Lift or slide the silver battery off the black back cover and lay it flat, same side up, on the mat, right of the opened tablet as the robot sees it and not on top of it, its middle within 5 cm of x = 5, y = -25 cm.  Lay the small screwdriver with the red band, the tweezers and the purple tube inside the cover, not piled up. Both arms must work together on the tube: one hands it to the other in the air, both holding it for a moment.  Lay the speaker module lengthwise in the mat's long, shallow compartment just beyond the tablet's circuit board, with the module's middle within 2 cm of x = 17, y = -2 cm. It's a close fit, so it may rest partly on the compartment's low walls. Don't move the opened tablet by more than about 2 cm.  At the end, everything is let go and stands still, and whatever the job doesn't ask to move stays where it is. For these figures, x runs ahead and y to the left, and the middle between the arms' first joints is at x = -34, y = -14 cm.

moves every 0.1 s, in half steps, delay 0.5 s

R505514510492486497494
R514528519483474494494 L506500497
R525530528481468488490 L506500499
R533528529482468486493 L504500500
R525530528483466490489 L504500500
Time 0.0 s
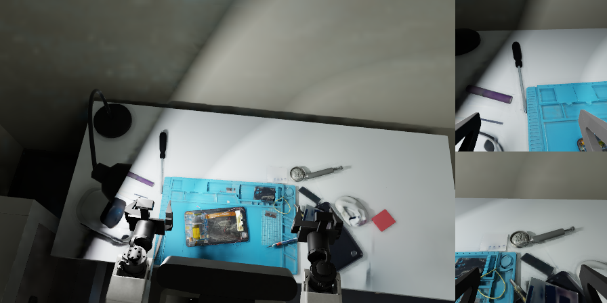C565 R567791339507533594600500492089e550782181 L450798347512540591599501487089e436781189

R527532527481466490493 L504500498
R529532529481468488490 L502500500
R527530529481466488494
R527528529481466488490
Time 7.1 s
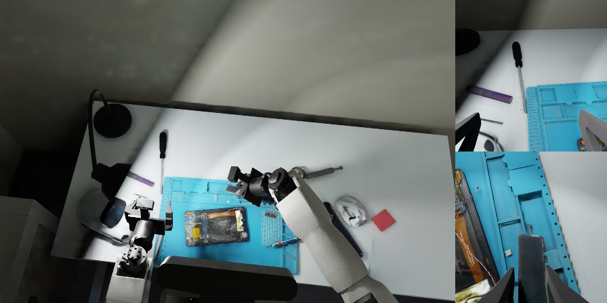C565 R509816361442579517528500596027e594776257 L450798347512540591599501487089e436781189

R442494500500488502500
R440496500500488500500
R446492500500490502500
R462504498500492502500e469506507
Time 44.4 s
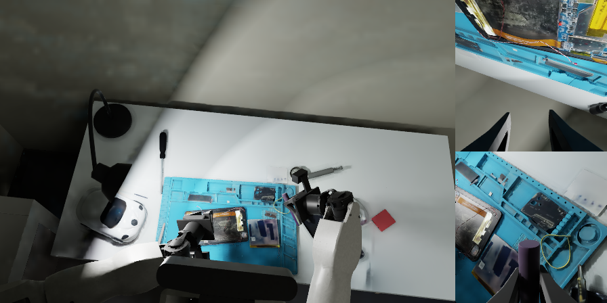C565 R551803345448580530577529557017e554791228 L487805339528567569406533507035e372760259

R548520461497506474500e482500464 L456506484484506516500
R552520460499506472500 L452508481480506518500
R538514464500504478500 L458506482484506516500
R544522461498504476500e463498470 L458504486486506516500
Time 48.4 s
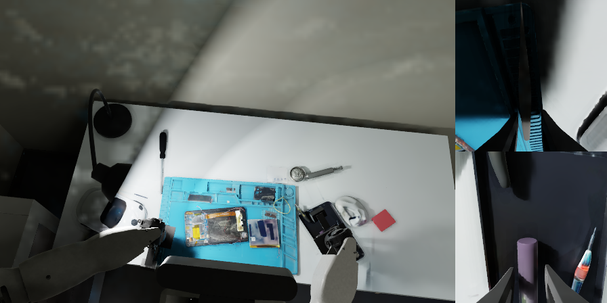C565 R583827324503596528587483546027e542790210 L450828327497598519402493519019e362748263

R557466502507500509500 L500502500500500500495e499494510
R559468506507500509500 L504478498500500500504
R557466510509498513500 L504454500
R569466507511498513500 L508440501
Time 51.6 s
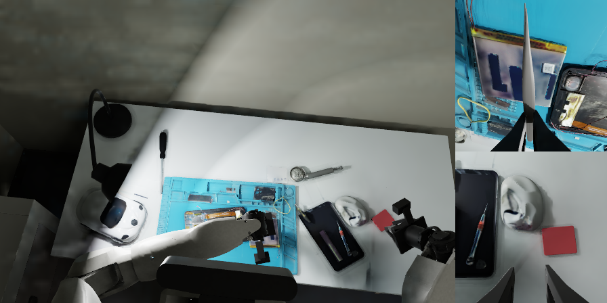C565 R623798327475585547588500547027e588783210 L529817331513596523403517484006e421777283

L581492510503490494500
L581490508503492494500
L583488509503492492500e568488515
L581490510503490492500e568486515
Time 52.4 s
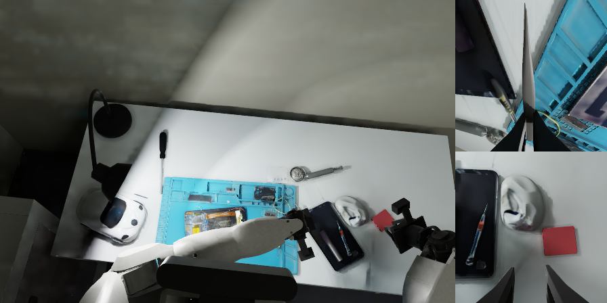C565 R623798327475585547588500547027e591782208 L559817334519594527408526471006e447778285

L549496505502494496500
L529508505e520486516
L515518507e508488517
L505520512
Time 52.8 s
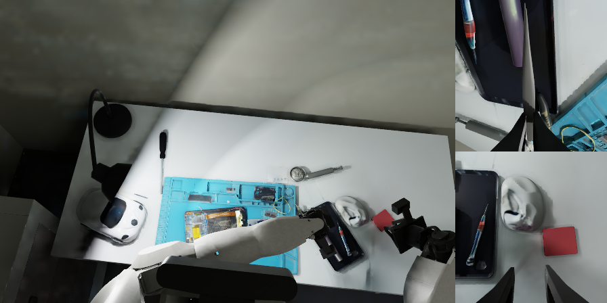C565 R623798327475585547588500547027e592782208 L574817336521593529412531465006e460777286

L503516512
L503514508
L503512506
L504510504
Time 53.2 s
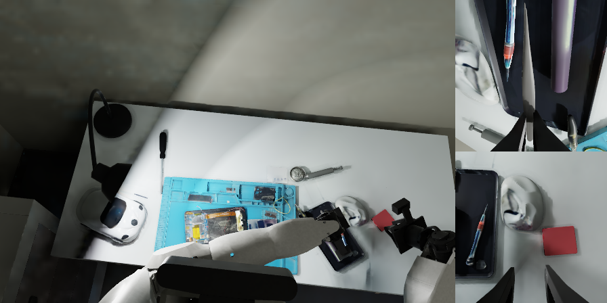C565 R623798327475585547588500547027e592782207 L584818334524593530414534463006e468775285

L506510501e499492514
L506510501502498500500e500490516
L502504504
L499496510
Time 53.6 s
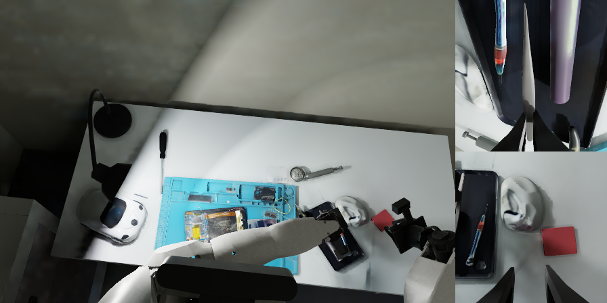C565 R623798327475585547588500547027e592782207 L583823336522593530414533462006e468774286

L501490512
L501492510
L501494506
hold
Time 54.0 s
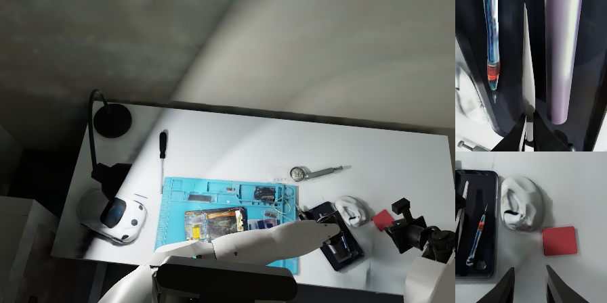C565 R623798327475585547588500547027e592782207 L584826335522593530414533462006e469774287

hold
hold
L503502506
L507502511500502498500
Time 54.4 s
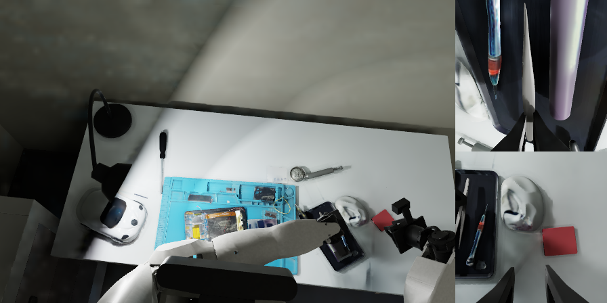C565 R623798327475585547588500547027e592782207 L584826336522593531414533462006e469774287

L507504507
L504506502
L502506500498500500514
L504504498498500500511e499492512
L504500496500502500507e499492512
L500496504
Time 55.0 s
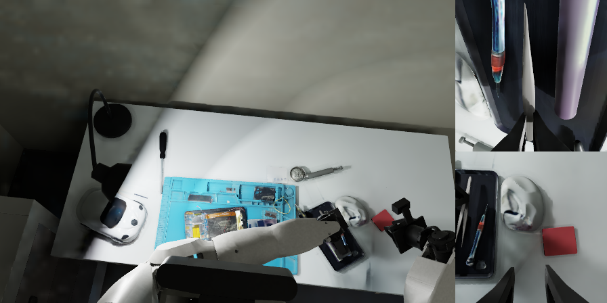C565 R623798327475585547588500547027e592782207 L585826337523592531414534462006e469773288

L496482502
L494464501
L478442504
L459432514
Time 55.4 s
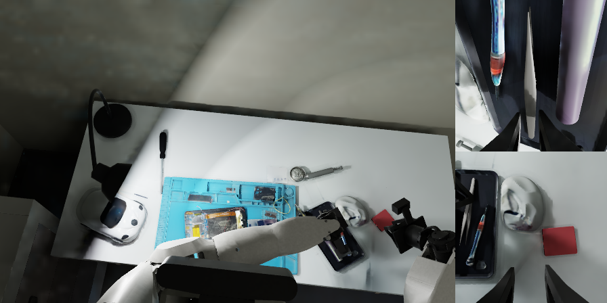C565 R623798327475585547588500547027e592782207 L585827337523593530414534462016e469773289

L427430534
L410434540e416486545
L402438540e408482544
L400436543
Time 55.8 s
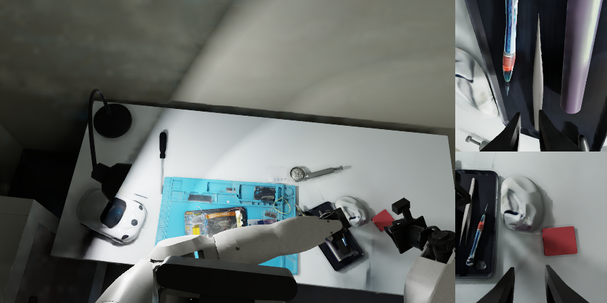C565 R623798327475585547588500547027e592782207 L586822336524592530414534463016e468772291

L438460526
L477488510
L498508496
L505508485
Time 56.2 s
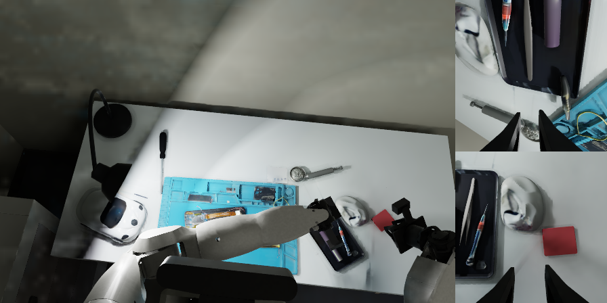C565 R623798327475585547588500547027e592782207 L573808341524592530414535462016e457770296

L503504490
L501502494
L502502496
hold
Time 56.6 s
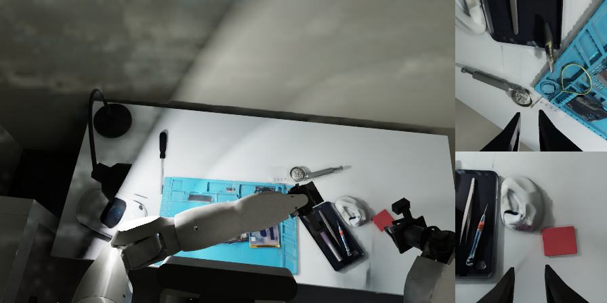C565 R623798327475585547588500547027e592782207 L562800348523592533415535461016e447768301

hold
hold
hold
hold
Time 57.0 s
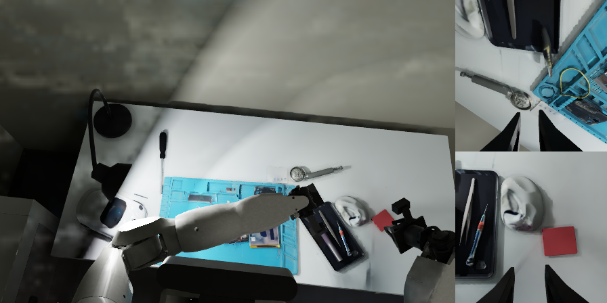C565 R623798327475585547588500547027e592782207 L562800347523592532414535462016e447768301

hold
hold
hold
hold
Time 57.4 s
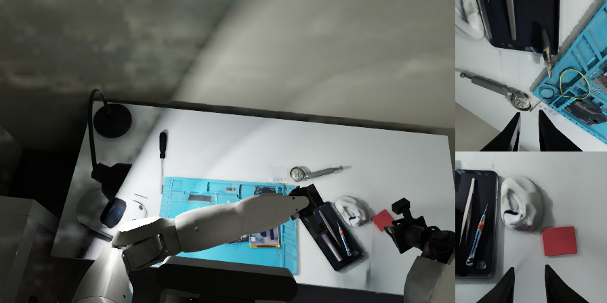C565 R623798327475585547588500547027e592782207 L562801347523592532414535462016e447768301

hold
hold
hold
hold
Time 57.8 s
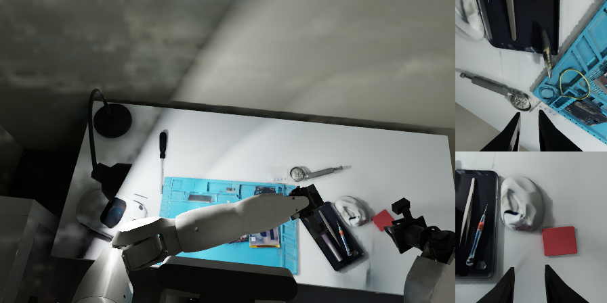C565 R623798327475585547588500547027e592782207 L562801347523592532414535462016e447768301

hold
hold
hold
hold
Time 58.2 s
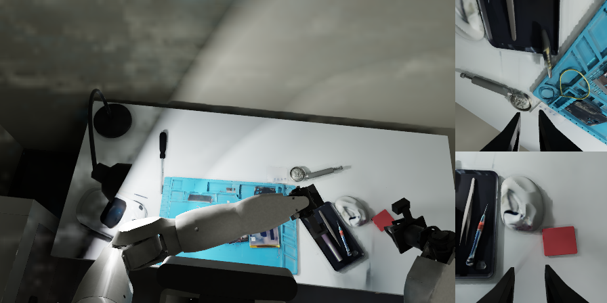C565 R623798327475585547588500547027e592782207 L562801347523592532414535462016e447768301

done
